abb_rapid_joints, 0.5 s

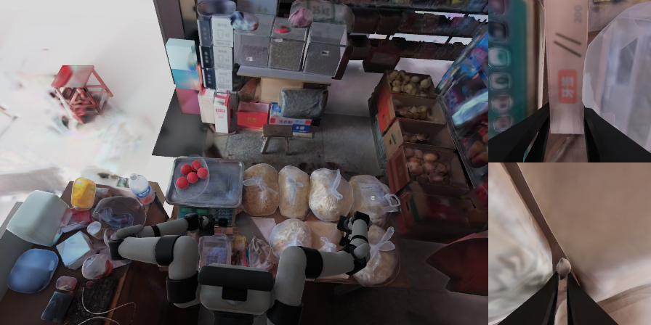R joints -29 55 -32 -54 -113 -49 6, 395 -521 22, 21 -5 -98, 32 95 2, 9. L joints -30 65 -66 -121 2 39 -36, 315 154 30, 3 -26 -97, -100 -10 0, 34. Camera -113 -14 1318, 55 3 -83, 8 -100 2
T_ROB_R: MoveAbsJ [-29.5,54.8,-32.1,-53.6,-112.9,-49.1,6.3], vmax, fine, tool0;
T_ROB_R: g_MoveTo 8.7;
T_ROB_L: MoveAbsJ [-30.1,64.7,-66.3,-121.1,1.6,39.0,-35.8], vmax, fine, tool0;
T_ROB_L: g_MoveTo 33.6;

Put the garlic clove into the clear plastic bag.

T_ROB_R: MoveAbsJ [-33.0,66.0,-37.2,-66.2,-89.5,-51.4,-8.3], vmax, fine, tool0;
T_ROB_R: g_MoveTo 5.2;
T_ROB_L: g_MoveTo 27.9;
